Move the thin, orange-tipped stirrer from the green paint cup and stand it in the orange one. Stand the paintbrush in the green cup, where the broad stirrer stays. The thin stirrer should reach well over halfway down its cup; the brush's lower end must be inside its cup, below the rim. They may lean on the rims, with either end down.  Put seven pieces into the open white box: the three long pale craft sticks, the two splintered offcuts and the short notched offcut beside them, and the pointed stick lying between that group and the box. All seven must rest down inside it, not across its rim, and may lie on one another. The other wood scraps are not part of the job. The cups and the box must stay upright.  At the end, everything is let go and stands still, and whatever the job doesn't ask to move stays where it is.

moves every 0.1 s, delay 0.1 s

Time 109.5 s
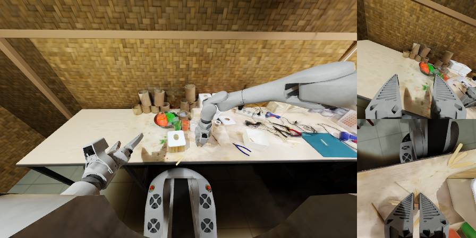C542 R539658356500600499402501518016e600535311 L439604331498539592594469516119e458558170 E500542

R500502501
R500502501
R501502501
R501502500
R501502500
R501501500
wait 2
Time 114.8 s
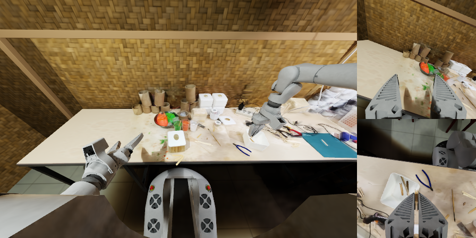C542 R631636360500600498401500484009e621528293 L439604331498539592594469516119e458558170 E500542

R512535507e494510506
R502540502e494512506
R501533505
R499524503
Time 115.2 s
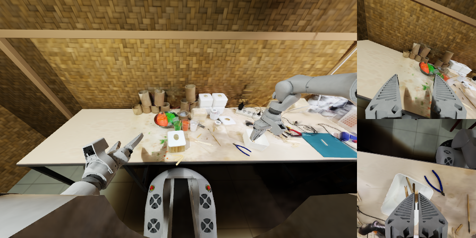C542 R634647362500600499401500483009e619531294 L439604331498539592594469516119e458558170 E500542

R499518500
R499509501500499500518
R499504502501499500518
R499502503501499501511
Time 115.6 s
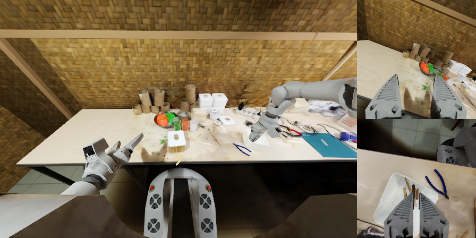C542 R634653361501600499402500482025e618534295 L439604331498539592594469516119e458558170 E500542

R499501502
R501501502
R501501501
hold
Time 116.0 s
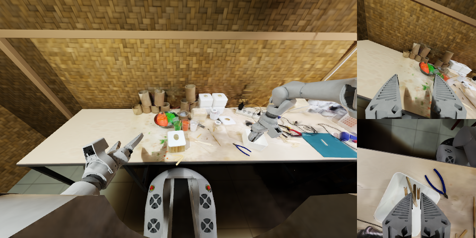C542 R633653362500600499402499482027e618534295 L439604331498539592594469516119e458558170 E500542

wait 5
R500495500
R500490500
R500476501
R501465500
R496459501500499500500
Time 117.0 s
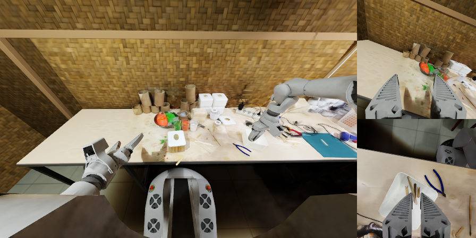C542 R633645362500600499402500481027e620530294 L439604331498539592594469516119e458558170 E500542

R492460501500497500500
R478472502500492500500
R466483503500487500500
R450492502500480500495e499482503
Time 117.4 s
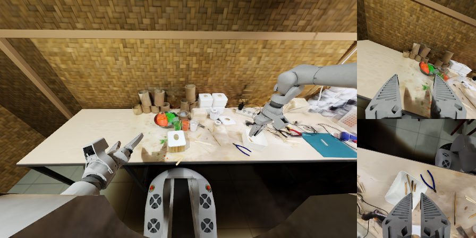C542 R627635362500600499404499473027e621524293 L439604331498539592594469516119e458558170 E500542

R441496502500476499495e496482507
R428497510502474501500
R427503507501473501500
R430509505500474500500
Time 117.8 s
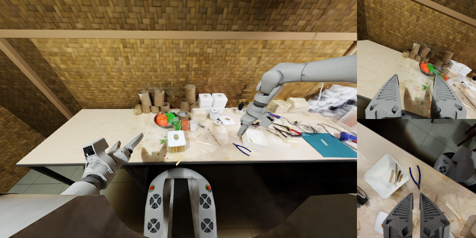C542 R604635362500600499417500444022e619519295 L439604331498539592594469516119e458558170 E500542

R429514504500475500500
R429518503500475500494
R430521502500476500494
R431523502500477500500
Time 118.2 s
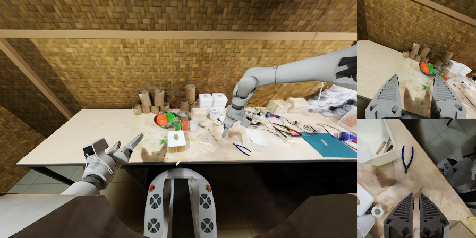C542 R577640364501600500441500419017e611520304 L439604331498539592594469516119e458558170 E500542

R433525502500478500500
R440523501499481500500
R446520500499483500500
R457516501500487500500
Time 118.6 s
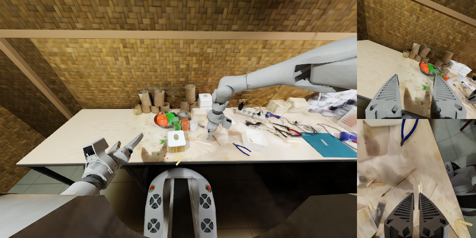C542 R554649364501600500465500406016e598524314 L439604331498539592594469516119e458558170 E500542

R464513501500489500500
R476509501500493500500
R484505500500495500500
R492502500
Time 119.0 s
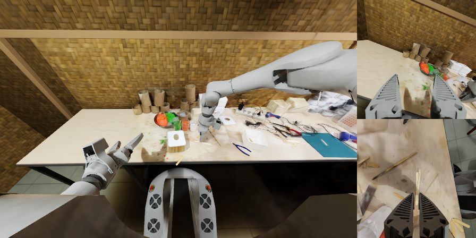C542 R542654364501600500478500402016e590527317 L439604331498539592594469516119e458558170 E500542

R495500501
R498500501
R498500501
R498500501
R498499501
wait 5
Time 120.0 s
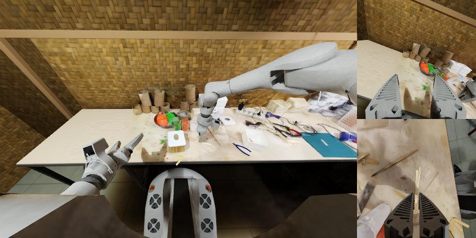C542 R541654364501600500479500402016e588527318 L439604331498539592594469516119e458558170 E500542

R500504501500502501500
R500506501500503501500
R501508499500504501500
R501506498499503501500
R502506497
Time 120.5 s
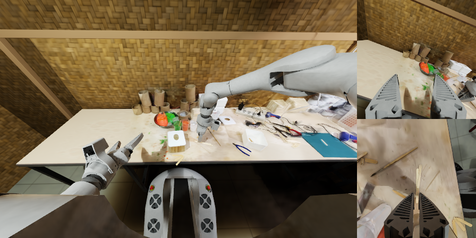C542 R540656365500600501477501403016e588528318 L439604331498539592594469516119e458558170 E500542

R502506498
R501505498
R500504498
R500504498
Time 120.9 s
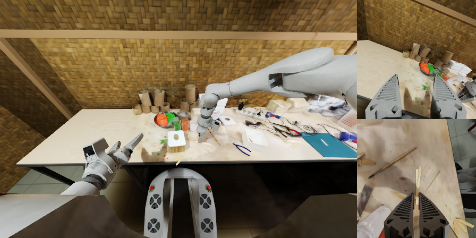C542 R540657365500600500476500403016e588529318 L439604331498539592594469516119e458558170 E500542

R501504498
R501503499
R501503500
R501503500
R501503499
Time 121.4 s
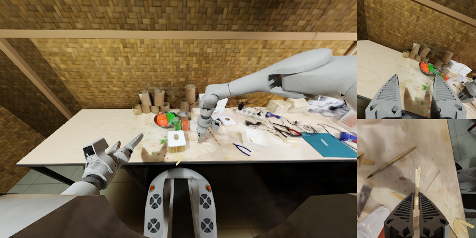C542 R540658365500600500476500403016e588530318 L439604331498539592594469516119e458558170 E500542

R501502499
R501502499
R501502499
R501502499
R501502500
R501502499
R501502499
R501502499
R501502499
R501502499
R501502499
R501502499
R501502499
R501502499
R501502499
R501502499
R501502499
R501502499
R501502499
R501502499
R501502499500500499492
R501502499500500499492
R501502498
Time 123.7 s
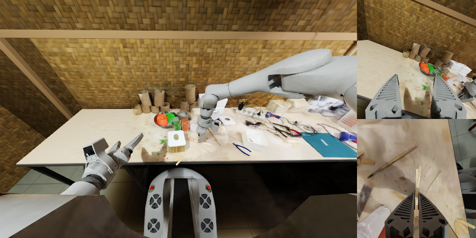C542 R540658365500600500476500403009e588530318 L439604331498539592594469516119e458558170 E500542

R501502498
R501502498
R501502498
R501502498
R501502498
R501496498
R501490498
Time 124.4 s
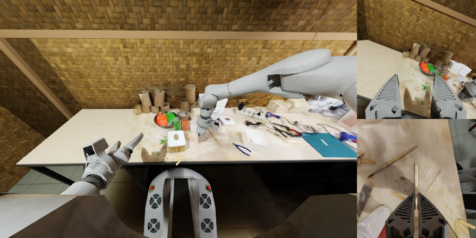C542 R540658365500600500476500403007e588529318 L439604331498539592594469516119e458558170 E500542

R505480498
R509474500
R517474501
R523476501
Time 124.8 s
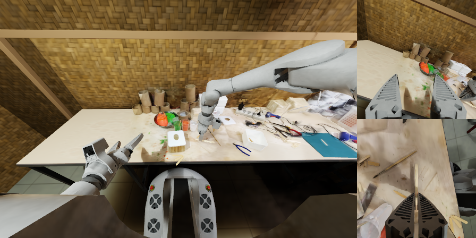C542 R542651364500600500476500403007e590525317 L439604331498539592594469516119e458558170 E500542

R517485502
R507492504
R502498502
R502499501
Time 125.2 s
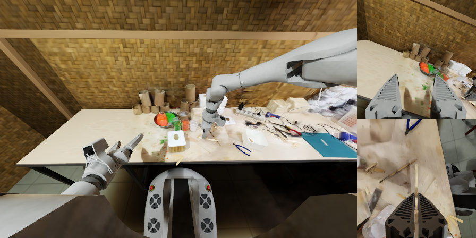C542 R546646364500600500476500403007e594521316 L439604331498539592594469516119e458558170 E500542

R502499501
R502499501
R502500502
hold
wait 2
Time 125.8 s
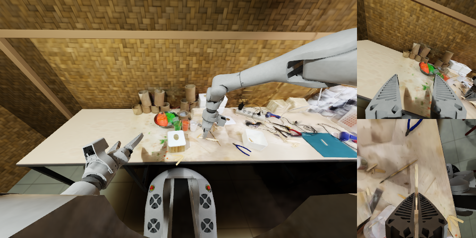C542 R547646364501600500476500403007e596521315 L439604331498539592594469516119e458558170 E500542

hold
R505497500500502501500
R510494500501504501500
R523487501502508502500
R534480501502512503500
R551474503503518504500
